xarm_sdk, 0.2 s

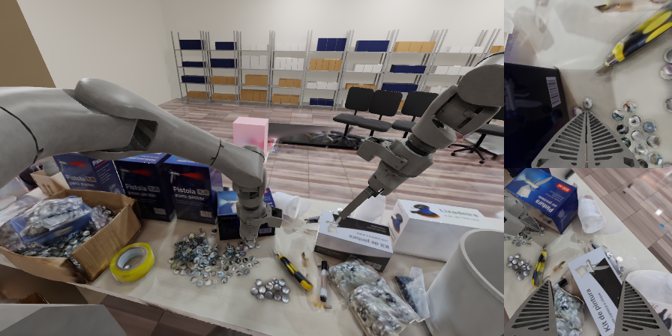R 246 -292 223, 26 22 -94, 64 -77 0, 119. L 273 18 18, 22 -1 -98, -97 8 -22, 0. Base. Camera -229 25 635, 86 -1 -51, 0 -100 1
right.set_servo_cartesian([246.0, -291.5, 223.1, -179.9, -20.2, 40.0])
right.set_gripper_position(845)
left.set_servo_cartesian([273.1, 18.4, 18.0, -167.5, 0.1, -94.5])
left.set_gripper_position(0)
base.move(0.0, 0.0, 0.0)

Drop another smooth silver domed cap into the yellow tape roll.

right.set_servo_cartesian([245.9, -291.5, 223.0, -180.0, -20.2, 40.0])
left.set_servo_cartesian([269.0, 16.9, 16.4, -167.6, 0.4, -94.6])
